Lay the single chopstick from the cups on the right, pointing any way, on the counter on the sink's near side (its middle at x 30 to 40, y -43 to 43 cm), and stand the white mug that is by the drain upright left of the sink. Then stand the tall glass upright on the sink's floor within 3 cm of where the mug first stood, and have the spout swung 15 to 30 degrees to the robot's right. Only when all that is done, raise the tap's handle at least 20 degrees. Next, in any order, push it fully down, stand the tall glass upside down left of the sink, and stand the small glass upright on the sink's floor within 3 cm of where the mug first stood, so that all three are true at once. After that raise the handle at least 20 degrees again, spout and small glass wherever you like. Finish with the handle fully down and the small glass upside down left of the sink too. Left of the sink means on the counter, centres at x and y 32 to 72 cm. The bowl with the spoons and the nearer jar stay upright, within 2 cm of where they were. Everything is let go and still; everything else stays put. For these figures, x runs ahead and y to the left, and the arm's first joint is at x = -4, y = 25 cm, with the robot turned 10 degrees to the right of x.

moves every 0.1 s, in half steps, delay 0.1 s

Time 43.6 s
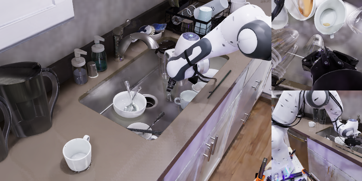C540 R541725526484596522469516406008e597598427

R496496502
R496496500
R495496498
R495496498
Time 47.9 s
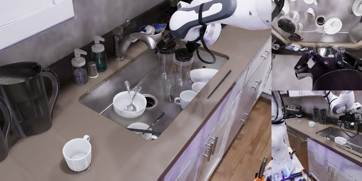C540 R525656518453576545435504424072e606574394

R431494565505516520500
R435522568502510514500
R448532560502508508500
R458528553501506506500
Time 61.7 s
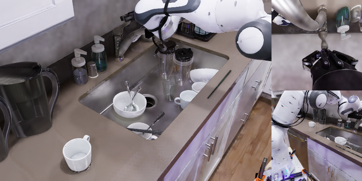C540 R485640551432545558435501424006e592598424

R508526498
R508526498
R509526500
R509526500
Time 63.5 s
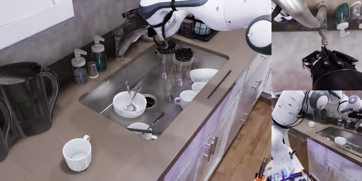C540 R488636550429540558436500423006e599596425

R567484431501502502500
R578514417498502501500
R592552408490504498500
R602578406482506495500
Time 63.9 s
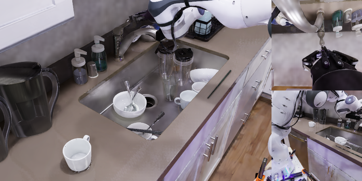C540 R496637540429540558436498423006e610591423

R606592415472510493500
R606596424465514492500
R603590441458518491508
R596584451451522490508
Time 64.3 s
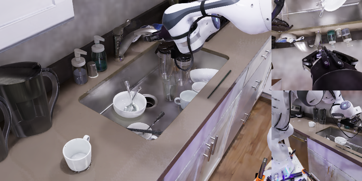C540 R512657527433552553434489426007e622587420

R588572472448526487513
R565528492462524489507
R556518502461528487500
R551520514455532484506
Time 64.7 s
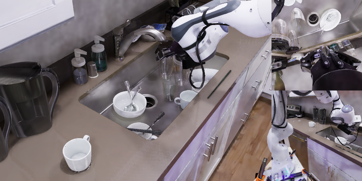C540 R528676521443571542425476438021e617581411

R557542522446536479506
R562556537442542476510
R557560555442546474500
R551564571445546473500
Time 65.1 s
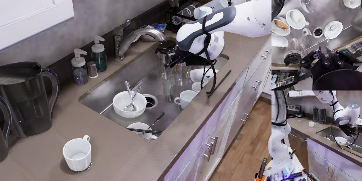C540 R541688520460588526412472461031e611581410

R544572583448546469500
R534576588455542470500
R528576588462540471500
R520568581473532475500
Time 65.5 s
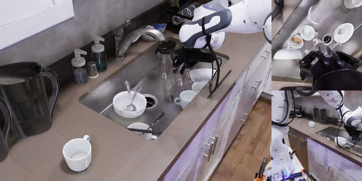C540 R552701525478597507403479487031e608588419

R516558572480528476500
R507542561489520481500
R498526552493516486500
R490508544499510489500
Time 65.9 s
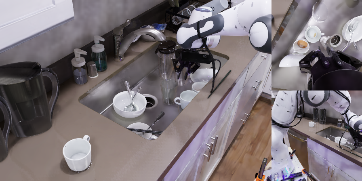C540 R557710529485599499401485498031e606596428

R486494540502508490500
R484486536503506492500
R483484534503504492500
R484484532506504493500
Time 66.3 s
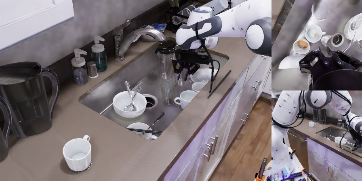C540 R557712531487599497401487500031e604599430

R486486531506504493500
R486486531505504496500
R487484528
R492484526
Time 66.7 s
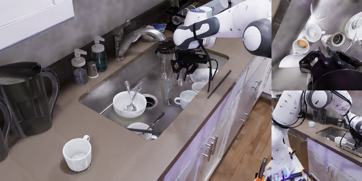C540 R555712532490599498401490502031e603600430

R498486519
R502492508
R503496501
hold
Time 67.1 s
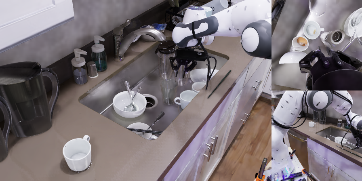C540 R555710535490599499401490502031e603601431

R500500496
R500500496
R500500496
R500500496
R500500496
R500500496
R500500496
R500500496
R493502477
R488504455
R483516449
R481524449
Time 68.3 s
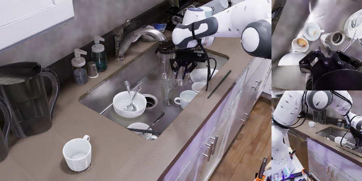C540 R554712531490599497401490501031e602601431

R483546464
R484566476
R490564487
R490558498
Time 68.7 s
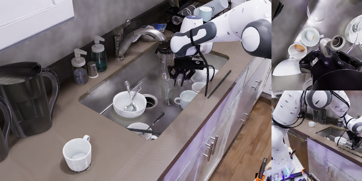C540 R552719526490599497401490501031e602600430

R492538506
R493518510
R493506510504502500468
R494498511504502500468
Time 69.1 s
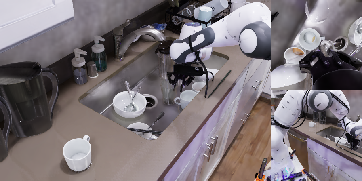C540 R552725525490599496401490501028e601602432

R494498511504502500472
R494498511504502500482
R495498509503502501491
R495498509502500499492
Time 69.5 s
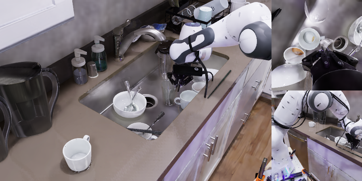C540 R551725526489599497401489502007e601602432

R497498508502500499492
R499498507502500499492
R499498507
R500498504
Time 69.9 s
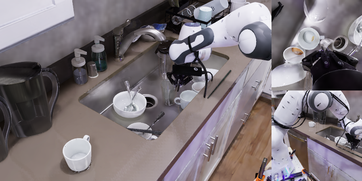C540 R551725526490599498401490502007e601603432

R500498504
hold
R499474503
R500450500
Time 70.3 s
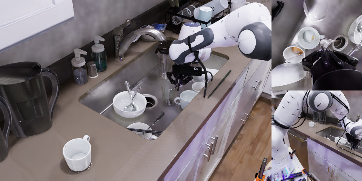C540 R551725527490599498401490502007e600603431

R493418494
R488392484
R460374448
R435366413496500500492
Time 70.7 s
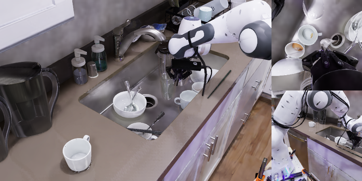C540 R549716529489599500401489502007e600600429

R417372371
R411380338496500502492
R420392315
R432400302
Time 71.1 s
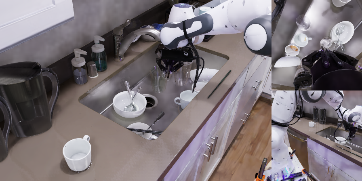C540 R532697515489599501401489501007e598589417

R442406295495500503492
R447412293495500503492
R451418291
R453424292
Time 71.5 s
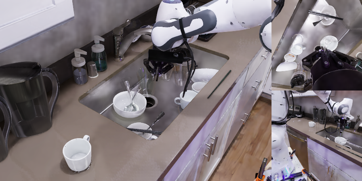C540 R518684489487599501401487501007e599579401

R453430292
R453436292496502502492
R454444294
R457452295
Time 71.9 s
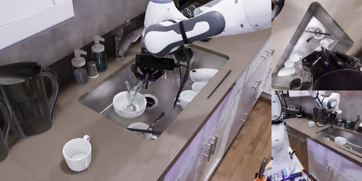C540 R505673461486599501401486501007e602573387

R459464305
R462474315
R469490340498502501492
R476504363
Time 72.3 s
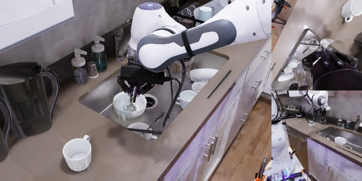C540 R496669437485599501401485501007e604571378

R486518399
R491526425
R498532454
R505534473
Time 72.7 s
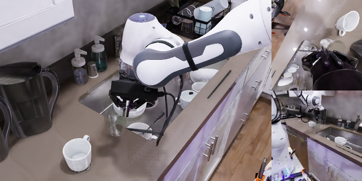C540 R491670422486599500401486501007e605570374

R508532485
R508530489
R507526490
R507524490
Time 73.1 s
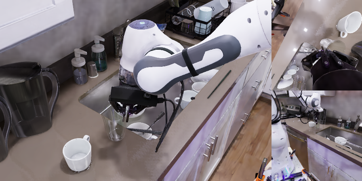C540 R491674420485599500401485502007e604571374

R507518490
R507512490
R507508490
R507508490
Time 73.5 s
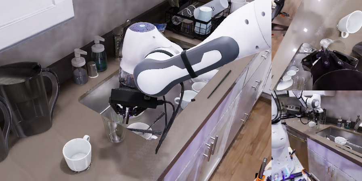C540 R491675420485599499401485502007e604571375

R507506490
R507508490
R507506492
R509504496
R509500500
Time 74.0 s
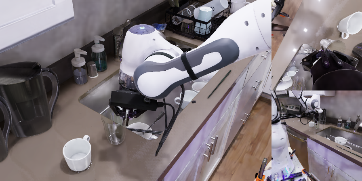C540 R491677419485599499401485501007e604571374

R508496503
R506494504
R504494503
R502496499
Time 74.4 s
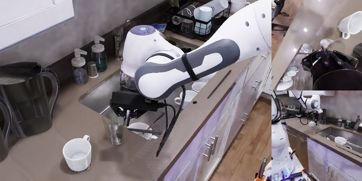C540 R492677419485599500401485502007e604571374

hold
hold
hold
hold
